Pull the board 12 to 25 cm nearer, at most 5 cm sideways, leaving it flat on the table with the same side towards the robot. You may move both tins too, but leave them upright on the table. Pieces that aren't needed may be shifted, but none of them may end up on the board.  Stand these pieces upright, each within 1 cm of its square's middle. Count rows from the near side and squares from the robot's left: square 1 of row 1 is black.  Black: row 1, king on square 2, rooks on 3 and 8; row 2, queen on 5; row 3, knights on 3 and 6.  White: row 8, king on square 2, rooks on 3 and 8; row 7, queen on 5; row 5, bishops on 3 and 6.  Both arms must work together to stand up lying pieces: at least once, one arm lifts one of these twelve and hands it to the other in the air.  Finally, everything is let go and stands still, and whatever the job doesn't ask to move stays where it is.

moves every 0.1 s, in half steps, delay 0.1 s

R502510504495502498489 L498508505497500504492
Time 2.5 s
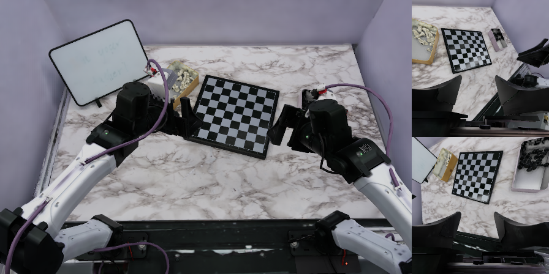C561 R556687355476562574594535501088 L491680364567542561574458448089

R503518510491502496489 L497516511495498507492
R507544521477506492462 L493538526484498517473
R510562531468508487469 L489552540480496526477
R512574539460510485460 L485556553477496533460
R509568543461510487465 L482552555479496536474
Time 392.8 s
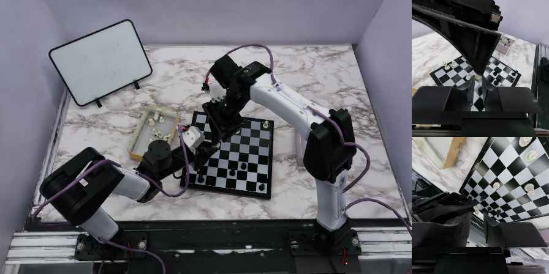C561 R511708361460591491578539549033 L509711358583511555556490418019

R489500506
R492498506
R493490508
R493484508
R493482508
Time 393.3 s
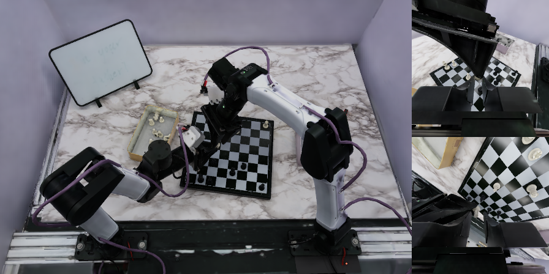C561 R510710360461591490578539549033 L509711358583511555556490418019

R493482508
R493484508
R496488505
R498494501
hold
hold
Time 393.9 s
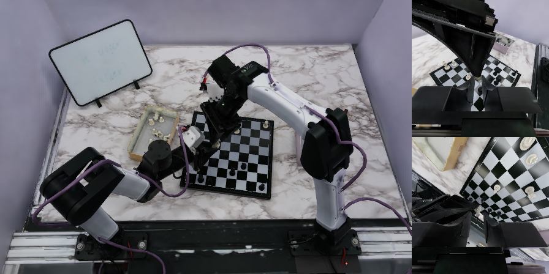C561 R509708361459591492578539549033 L509711358583511555556490418019

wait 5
R502498499500498500467
R502498499500498500467
R502498499500500500479
R499498498498500501492
R499500498499500503492
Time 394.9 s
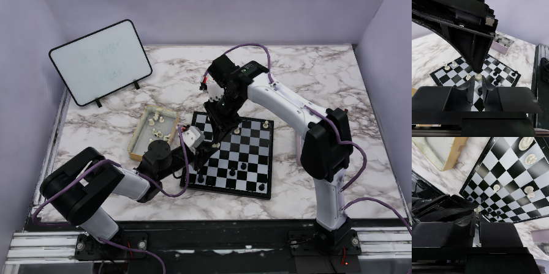C561 R510708361460591492578539549009 L509711358583510555556490418019

R499500498498500501492
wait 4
L500500500500500500514
L500500500500500500512
L500500500500500500511
hold
hold
hold
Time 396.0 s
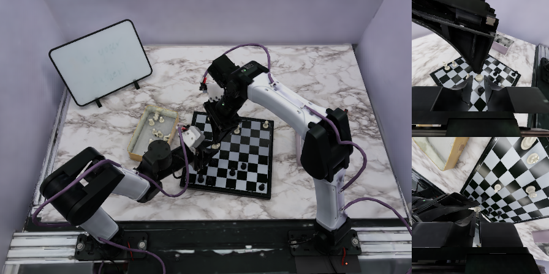C561 R509708361459591491578540549009 L509711358583510555556490418030

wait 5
L482498487
L464496474
L445496464499498503500
L432494457496496505500
R514508506509500495492 L431498464483490511500
R528516510513500491492 L430512471471484518500
R552530517526498484492 L428530475459478524505
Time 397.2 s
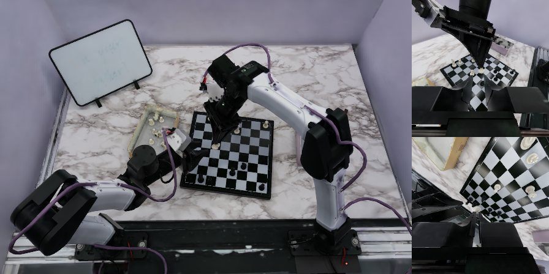C561 R510709361460591492578539549009 L500704354580507559560491420030

R572534521536498479492 L424550481448472530505
R582528531549496476492 L421556488443468533505
R584520544556496477492 L420548490443464533500
R580520553557496479492 L416546486444464532500
R577528556552496479492 L414544482444464532500
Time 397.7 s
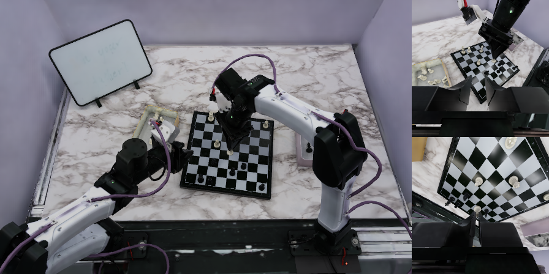C561 R522717361474597505582519554009 L488702353568528568573483434036

R559532552542500485492 L410540480446464531500
R544534549532502492492 L412534479448464530500
R526518541523502497492 L413528476450464529500
R514504531519500501492 L413524474451464528500
R506492524514498501492 L411524473451464528500
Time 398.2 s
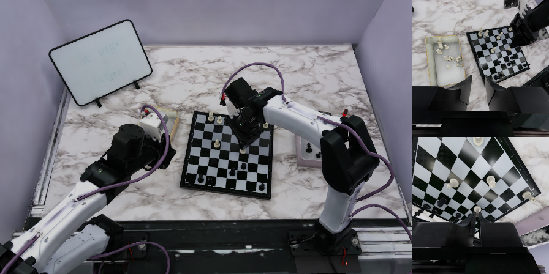C561 R531724366483597519583504555009 L475703352547555569588480456036

R507492517512498501492 L413526472450464529500
R508494511512498501492 L412524470450464529500
R508494511511498499492 L413520469451466528500
R507492510509500500492 L417516467455468526500
R505490509507500501492 L424514468459472524500
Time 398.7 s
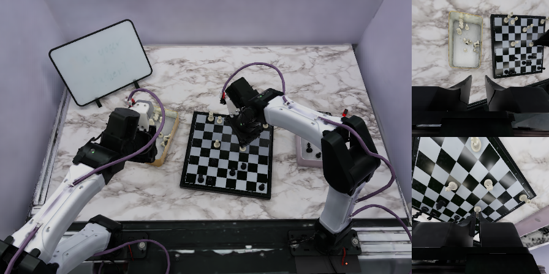C561 R532724368483596523583502556009 L459703352521577560598486484036

R503494505 L435512467464478521500
L455510470473486517500
R501502497 L462508471476488515500
R501504497 L466506475479488511500
R499504498 L466502479481488510500
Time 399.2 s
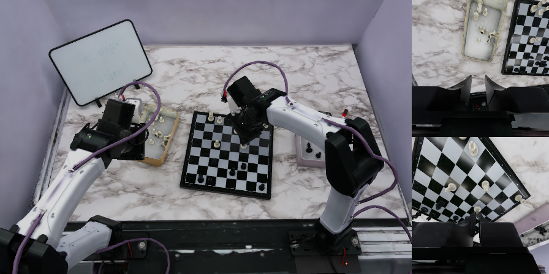C561 R532723369482595525583501556009 L452704350509586550600493494036

L466504482483488511500
L469502480483490511500
L469502480483490511500
L470500482482490509500
L476502481486492508500
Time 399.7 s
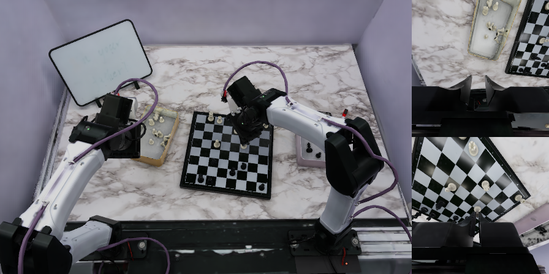C561 R532723369482595525583501556009 L448704349503589545600496500036

L483502482488494507500
L488502482491496505500
L489502483493498504500
L490502485493498504500
L490502485493498504500
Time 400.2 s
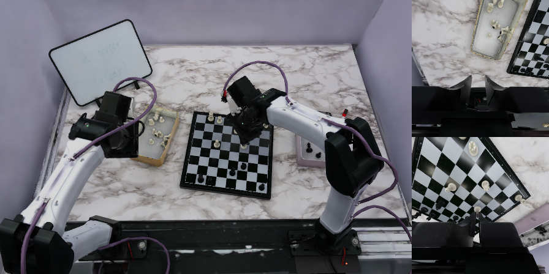C561 R532723369482595525583501556009 L447704349501591542600498503036

L491500487493498504500
L494500492
L495500496
hold
hold
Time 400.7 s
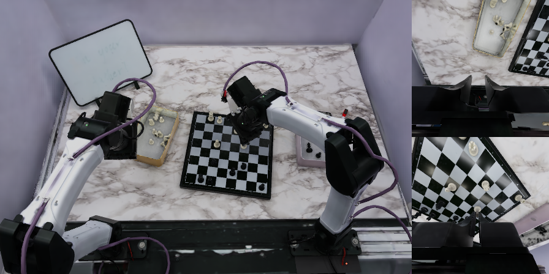C561 R532723369482595525583501556009 L446704347499592539600499504036

hold
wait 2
R502504499
R504504503497502499492
R505506504
R506506506
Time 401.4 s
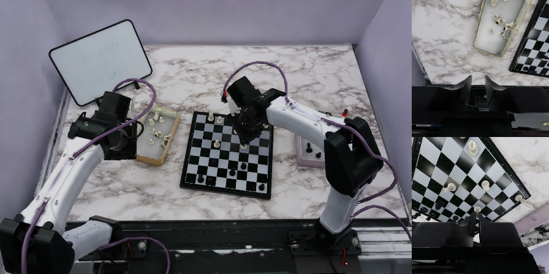C561 R532724369482595525583501556009 L446704347499592539600500504036

R506506506497502499492
R506506506
R505508504497502499492
R504510503496502497492
R504512503
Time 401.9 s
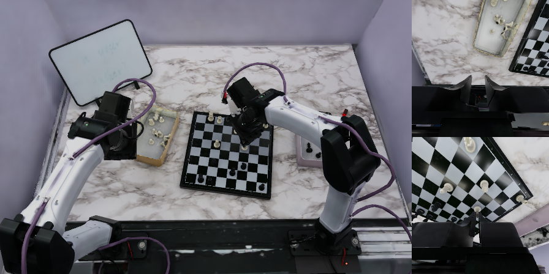C561 R533726369484596523583501555009 L446704347499592539600500504036

R503514501496502497492
R502506504
R502504504
R502504504
R502504504
R502504504
R502504504
R502504504
R502504504
R502504504497500499514
R502504504498500501513
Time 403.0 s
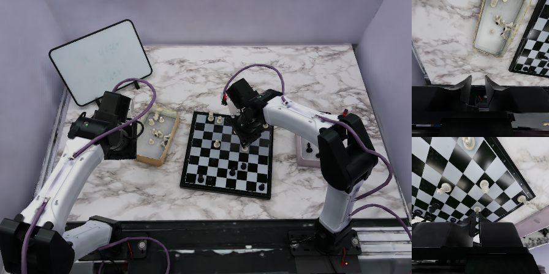C561 R533728368485597521583501555009 L446704347499592539600500504036

R502504504500500500512
R499492503
R495484503
R495484503
R495484503
R495484503
R495484503
R496486502
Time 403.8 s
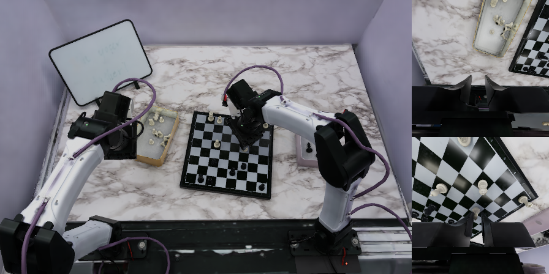C561 R534730369486597520584501554021 L446704347499592539600500504036

R496492502
R498480501505500504500
R500466500507500505500
R512434496515504510500
R523412492521506514500
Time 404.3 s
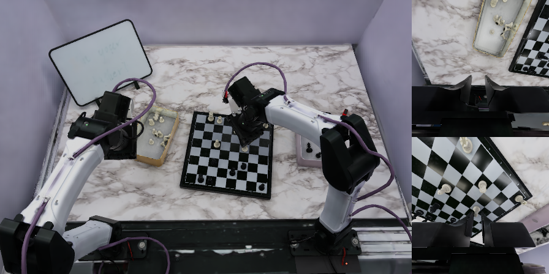C561 R534725370483596524584501554021 L446704347499592539600500504036

R552430483515512510509
R578462477506518503509
R599498472496524497507
R578522472490520494500
R576520469489520492508
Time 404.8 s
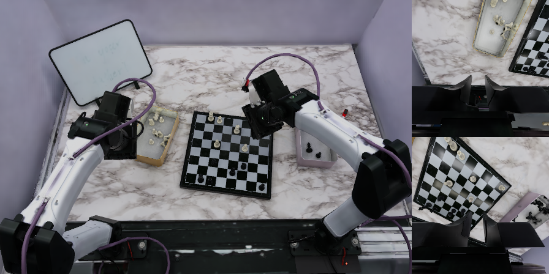C561 R543710368478590538588501547030 L446704347499592539600500504036

R577510470493520495507
R593506466493524495505
R579506469493520495500
R576506469491518496500
R577510466490518494500
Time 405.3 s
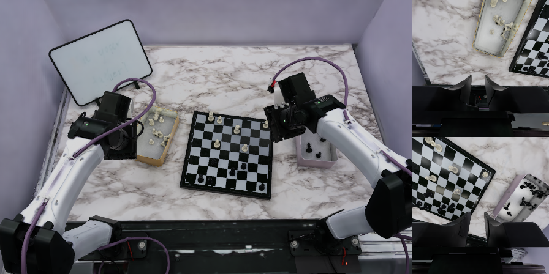C561 R558707365483589543594501535037 L446704347499592539600500504036

R593514462487520493500
R576514464488518495500
R574510465489516497500
R573512463487516498500
R583512460487518498500
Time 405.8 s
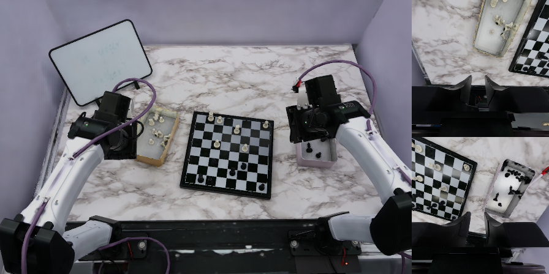C561 R572705362489588546597500523037 L446704347499592539600500504036

R569514463487514498500
R555516464487510498500
R546518467486506499500
R545520469484508500500
R539520470486506499500
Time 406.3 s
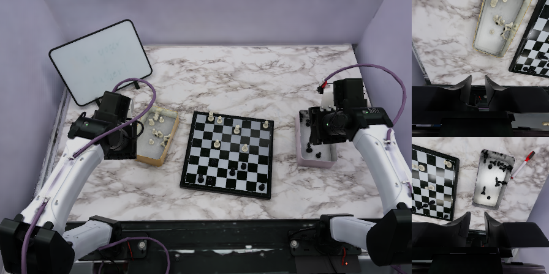C561 R586702359496588547599499511037 L446704347499592539600500504036

R529520473487504500500
R521518475488504502500
R517518477488504502500
R516520478488504502500
R516520480488502502500
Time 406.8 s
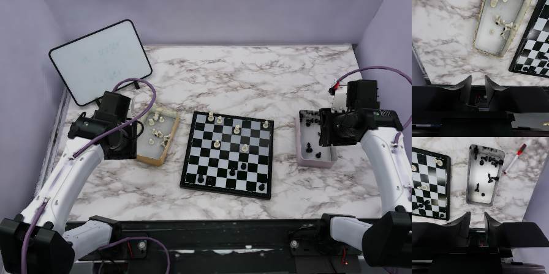C561 R591702357498588547600499507037 L446704347499592539600500504036

R516518480489504501500
R513518482488502502500
R505520484488500502500
R500520484488500502500
R500520487489500501500
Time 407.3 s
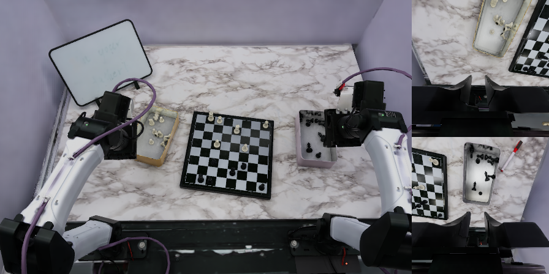C561 R594702356499588547600499505037 L446704347499592539600500504036

R500520487490500503500
R500520487490500503500
R500520487490500503500
R499516489490500503500
R499512494494500501500
R499508498
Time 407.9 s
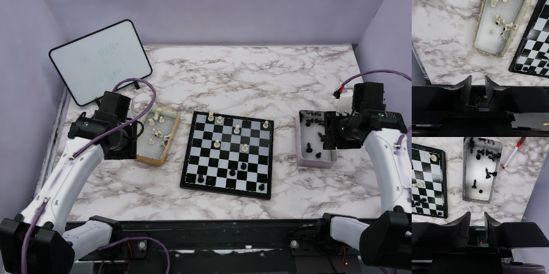C561 R593703355497590543600500506037 L446704347499592539600500504036

R500504500
hold
hold
hold
hold
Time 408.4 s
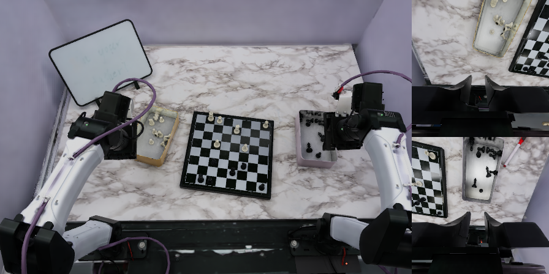C561 R593704354497590543600500506037 L446704347499592539600500504036

hold
hold
hold
hold
hold
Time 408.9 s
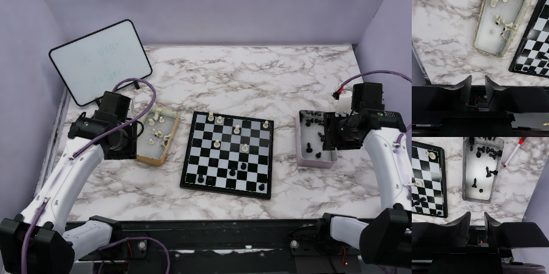C561 R593704354497590543600500506037 L446704347499592539600500504036

hold
hold
hold
hold
hold
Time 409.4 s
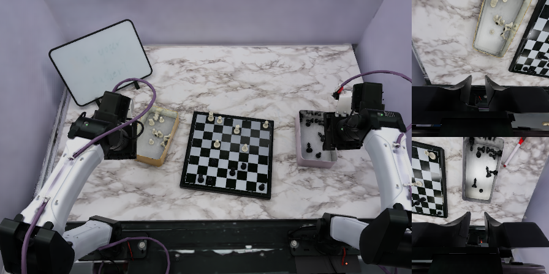C561 R593704354497590543600500506037 L446704347499592539600500504036

done
